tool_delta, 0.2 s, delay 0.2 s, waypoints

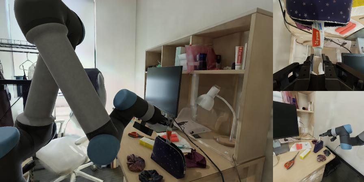R 155 228 600, 70 50 52, -60 0 80, 18. Camera 451, 0 13 99, 100 -2 0

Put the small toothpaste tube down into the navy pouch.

R524500513500500500483
